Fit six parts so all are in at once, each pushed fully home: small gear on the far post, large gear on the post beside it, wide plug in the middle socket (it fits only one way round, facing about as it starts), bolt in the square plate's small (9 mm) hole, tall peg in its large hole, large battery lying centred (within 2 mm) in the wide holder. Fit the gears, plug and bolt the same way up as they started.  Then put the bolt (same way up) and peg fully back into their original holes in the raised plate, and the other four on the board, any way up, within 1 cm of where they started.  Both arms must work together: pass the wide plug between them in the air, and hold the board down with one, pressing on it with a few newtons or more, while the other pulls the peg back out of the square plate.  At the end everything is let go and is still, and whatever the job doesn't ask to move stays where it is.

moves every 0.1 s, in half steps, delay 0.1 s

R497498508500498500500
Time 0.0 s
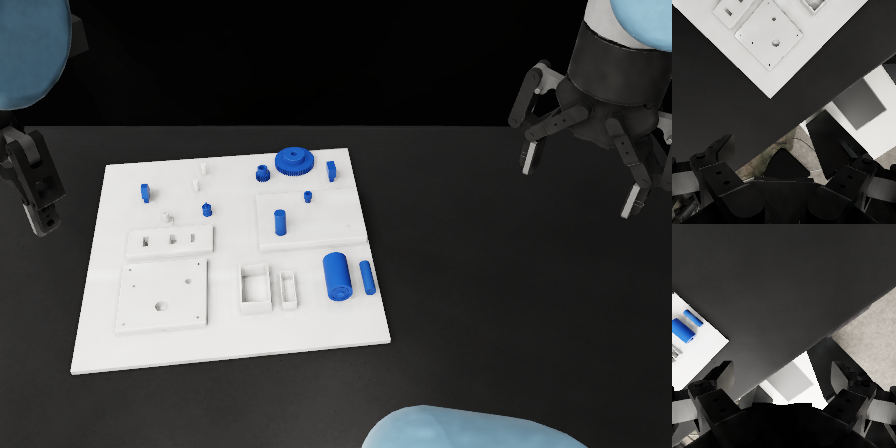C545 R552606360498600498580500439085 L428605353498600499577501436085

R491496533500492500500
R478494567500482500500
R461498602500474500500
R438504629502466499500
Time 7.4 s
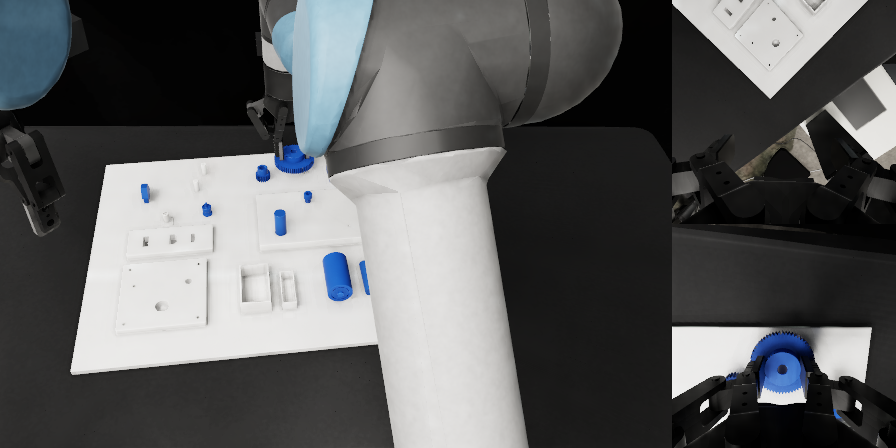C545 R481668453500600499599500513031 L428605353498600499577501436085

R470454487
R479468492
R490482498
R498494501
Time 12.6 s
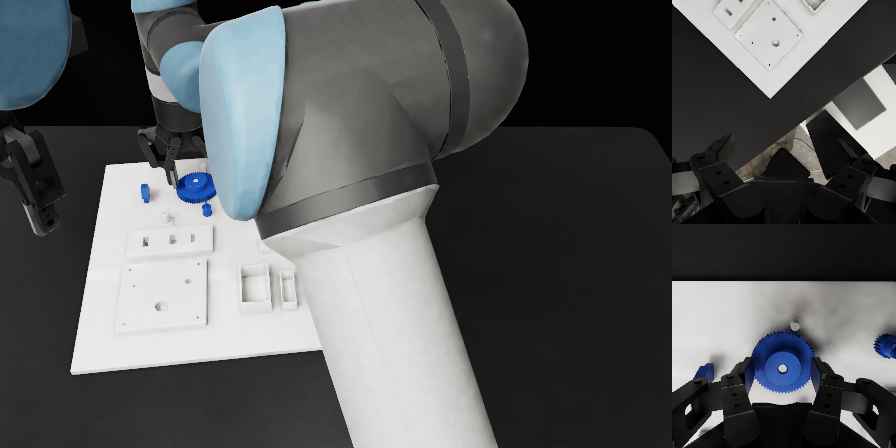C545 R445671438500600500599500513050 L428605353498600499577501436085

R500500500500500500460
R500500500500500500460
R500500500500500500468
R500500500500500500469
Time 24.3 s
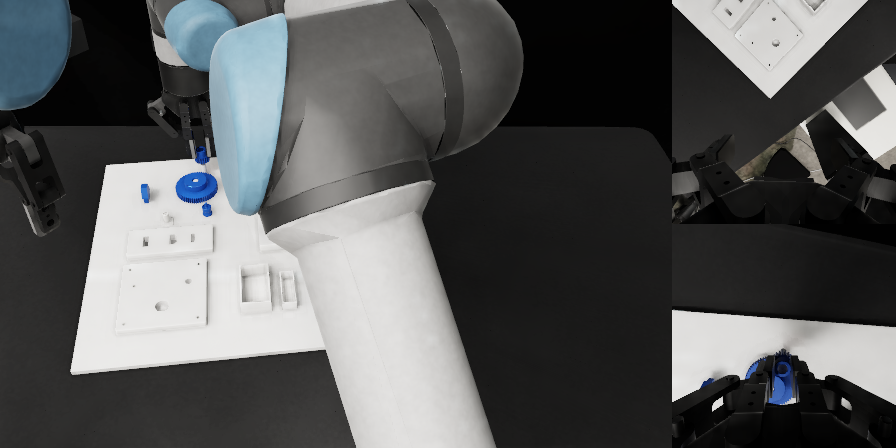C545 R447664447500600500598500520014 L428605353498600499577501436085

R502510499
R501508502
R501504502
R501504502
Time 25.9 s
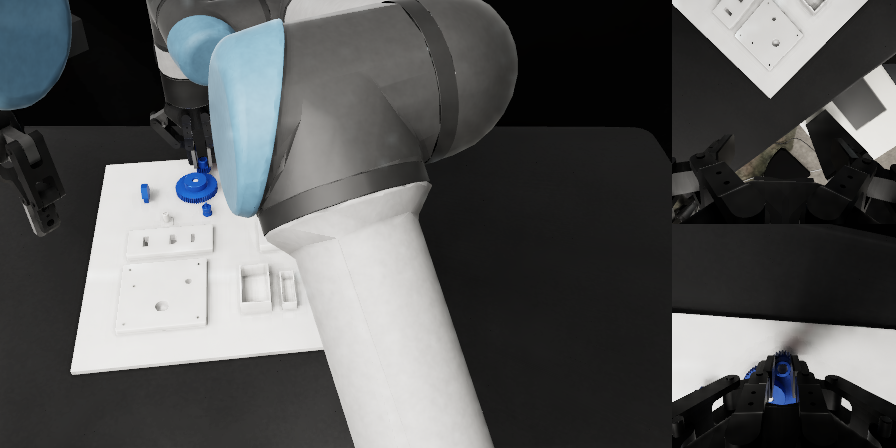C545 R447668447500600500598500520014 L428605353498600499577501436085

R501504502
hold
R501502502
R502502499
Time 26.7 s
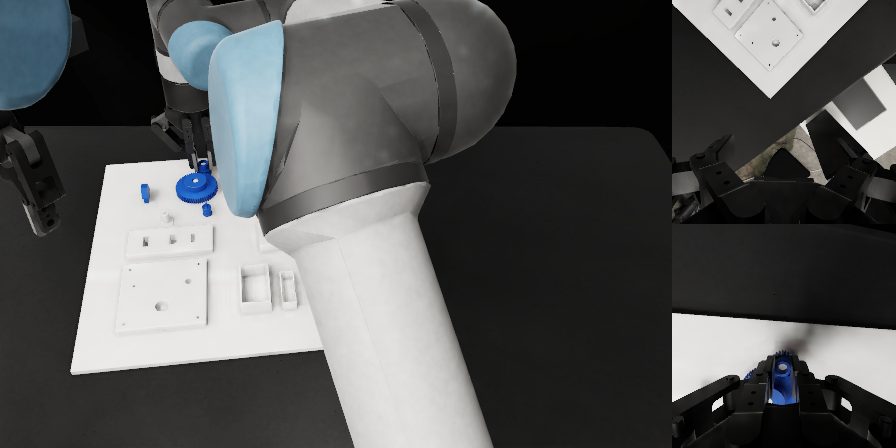C545 R447670447500600500598500520014 L428605353498600499577501436085

hold
R501500502
hold
R501502502
hold
hold
R501502502
hold
R500504500
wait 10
R502502499
R502500499
R502500499500500500520
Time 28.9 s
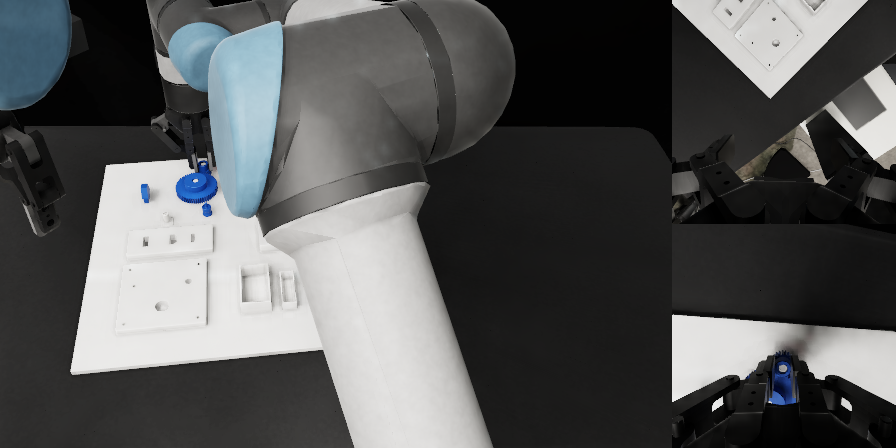C545 R447670448500600500598500520014 L428605353498600499577501436085

R502500499500500500520
R502494499500500500520
R502488499500500500509
R500476500
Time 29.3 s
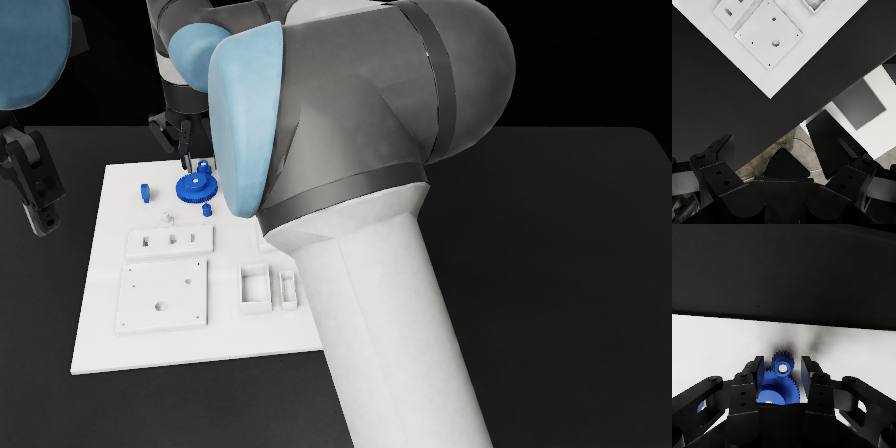C545 R447670447500600500598500520034 L428605353498600499577501436085

R501462502
R512448503
R525442502502502499500
R521456502
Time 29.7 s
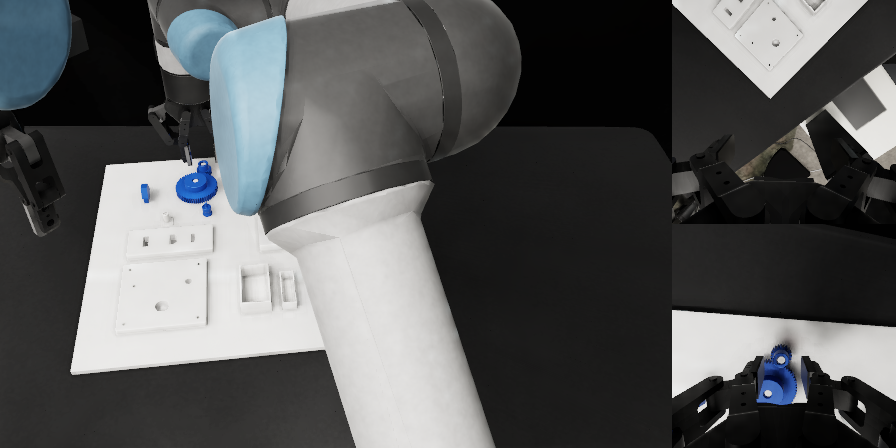C545 R448665447500600499598500520033 L428605353498600499577501436085

R512476501
R503490501
R503490501
R503490501
R503490501
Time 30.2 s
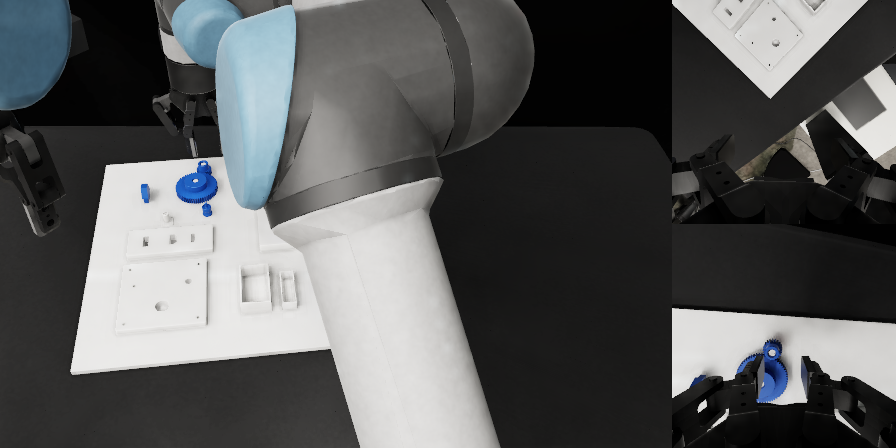C545 R450662447500600500598500520033 L428605353498600499577501436085

R503492501
R500496500
hold
hold
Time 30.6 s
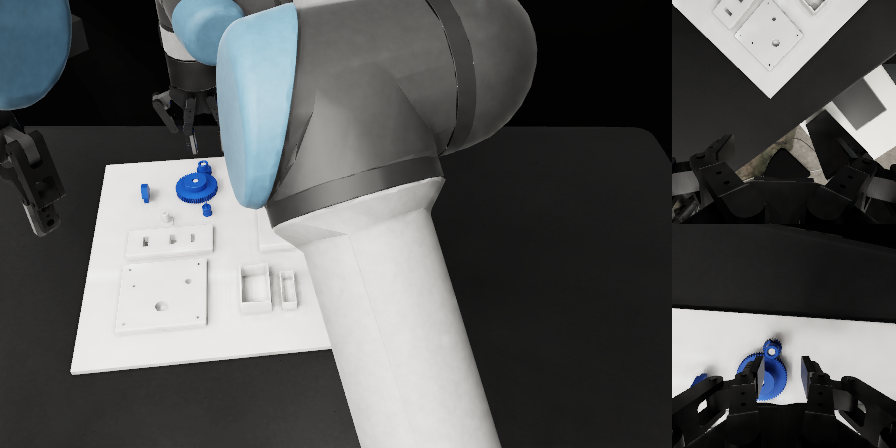C545 R450661447500600500598500520033 L428605353498600499577501436085

hold
R528502505
R599506510
R680512510
R729516496
R718518481
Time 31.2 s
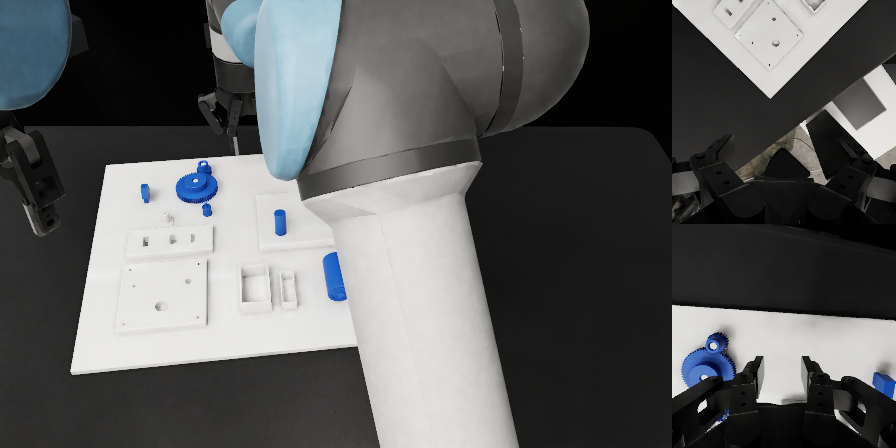C545 R471663448501600500598500520033 L428605353498600499577501436085

R655512478
R571504487
R516500497
hold
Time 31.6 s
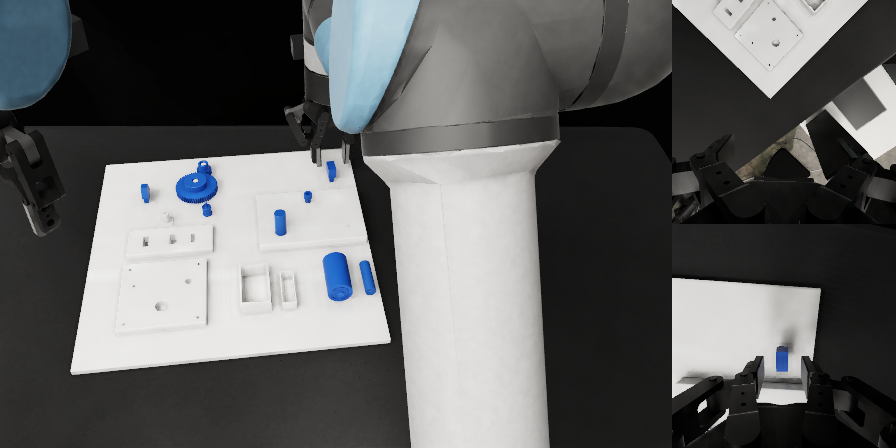C545 R496665445500600500598500519033 L428605353498600499577501436085

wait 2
R498510501
R498528501500502500500
R500536500
R499528498
R499512498
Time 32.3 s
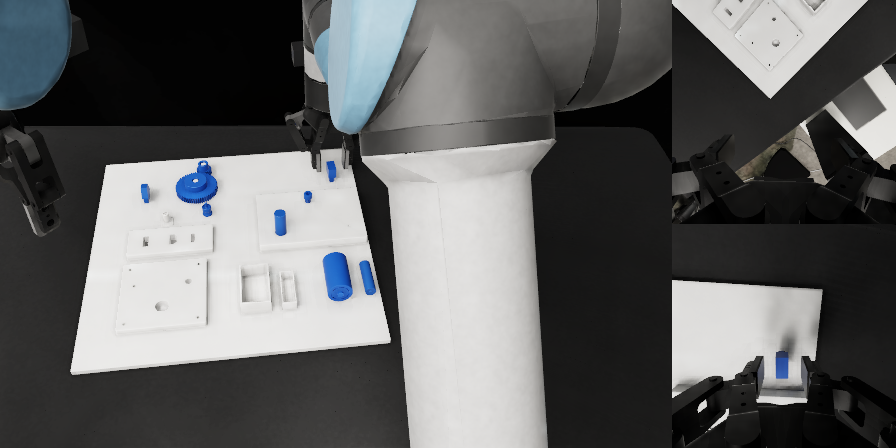C545 R496668445500600501598500519033 L428605353498600499577501436085

R499508498
R499508498
R499506498
R499506498
R499506498
R499504498
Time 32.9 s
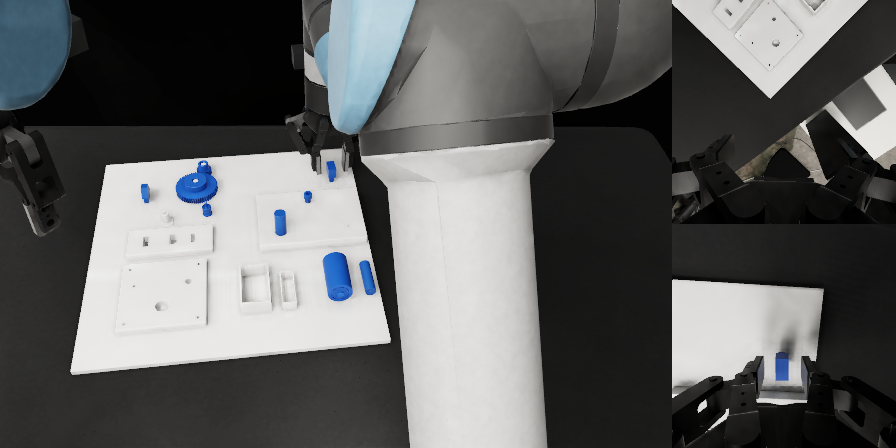C545 R496669445500600500598500519033 L428605353498600499577501436085

hold
hold
R500500500500500500466
R500500500500500500466
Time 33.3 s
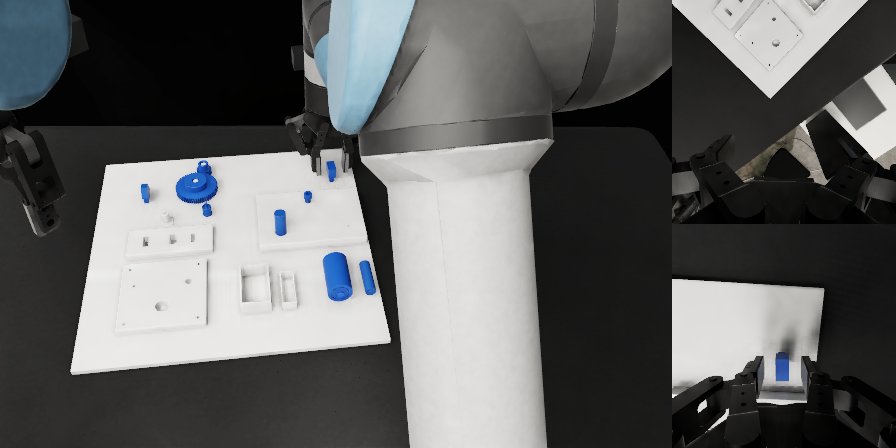C545 R496669445500600500598500519032 L428605353498600499577501436085

R500500500500500500469
R500500500500500500485
R500500500500500500488
R500500500500500500488
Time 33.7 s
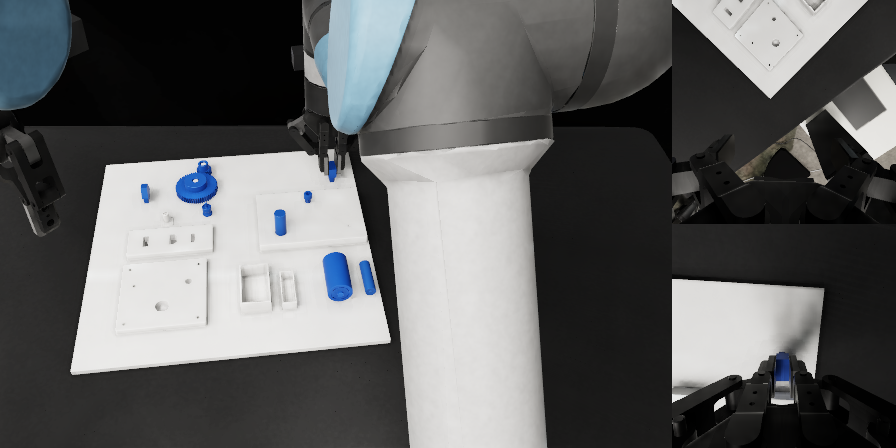C545 R496669445500600500598500519011 L428605353498600499577501436085

R500500500500500500488
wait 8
R500496500
R500490500
R491470495500506500490
R483452492501510502490
R474438487501508502490
R471436485
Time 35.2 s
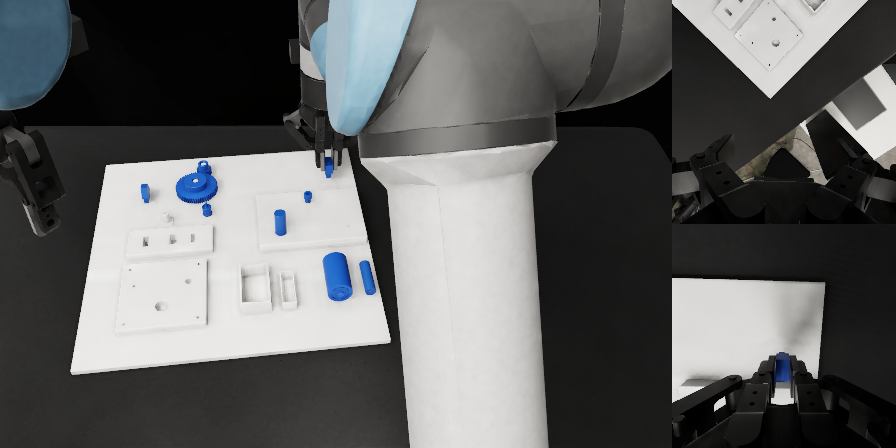C545 R494665444500600499599500515011 L428605353498600499577501436085

R462434480
R458434480
R470454487
R488474497
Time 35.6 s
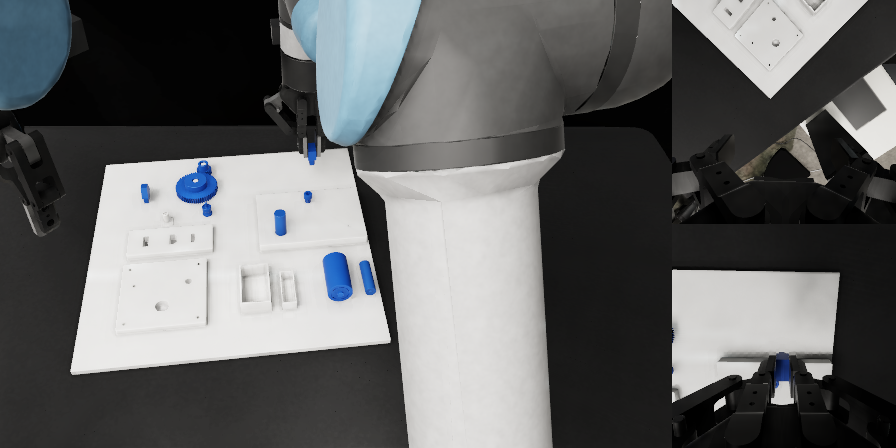C545 R488655439500600499599500514011 L428605353498600499577501436085

R500490504
R500490504
R499490503
R499490503
R499494503
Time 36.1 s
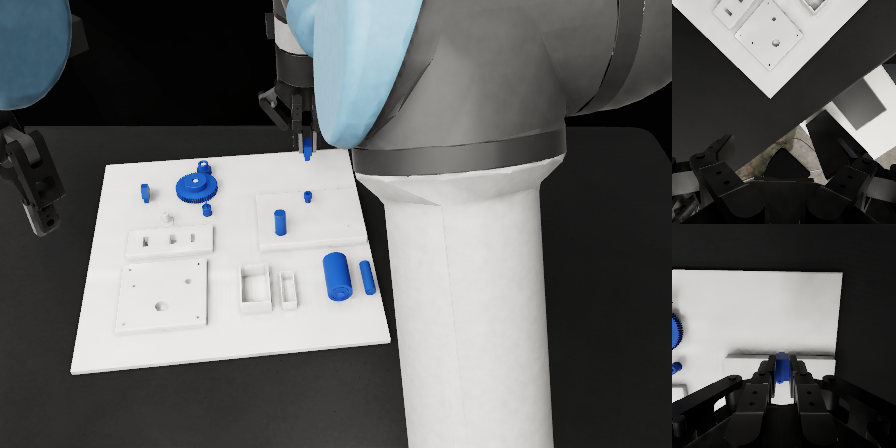C545 R487654439500600499599500514011 L428605353498600499577501436085

R501496502
hold
hold
hold
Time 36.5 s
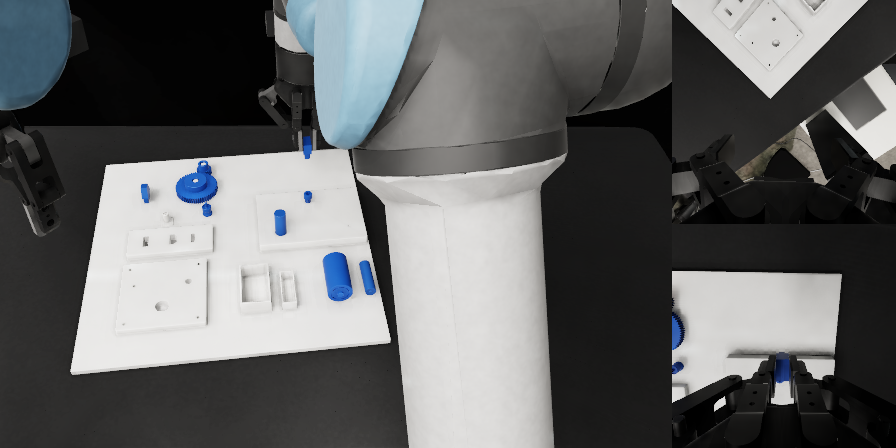C545 R487653439500600500599500514011 L428605353498600499577501436085

hold
R470506487
R399524452
R314548401
R269564357
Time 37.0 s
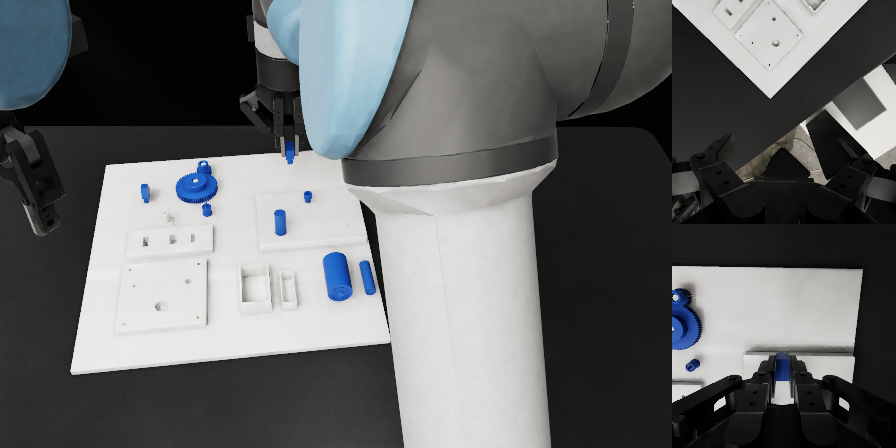C545 R476655435500600500599500514011 L428605353498600499577501436085

R286564345499502498490
R352550379
R433530436
R484516479
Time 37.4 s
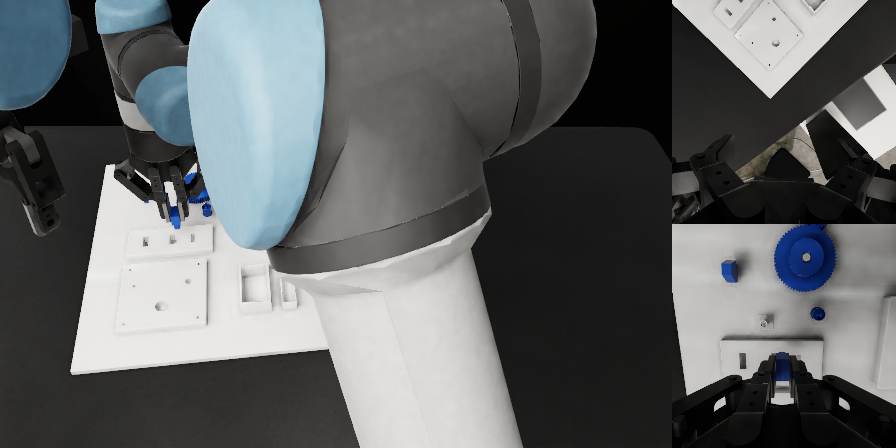C545 R442663411500600501599500513011 L428605353498600499577501436085

R502510495
R502510495
R502510495
R500510496
R501506497
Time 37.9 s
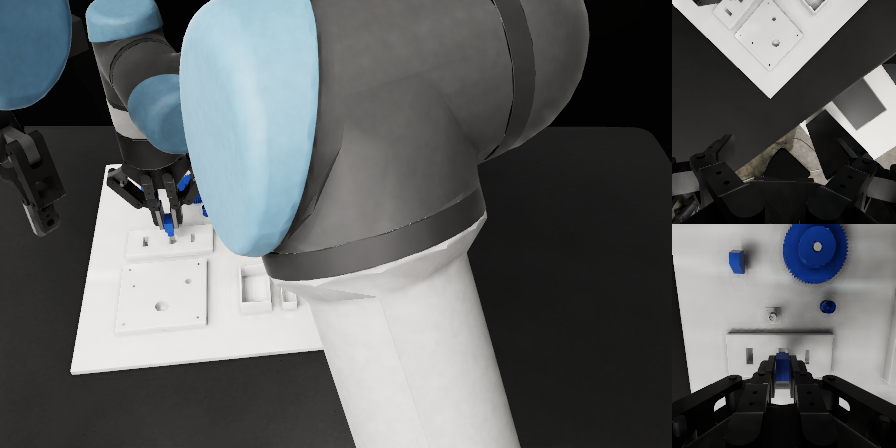C545 R441664410500600500599500513011 L428605353498600499577501436085

R501504497
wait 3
R500504500
R502508499
R502508499
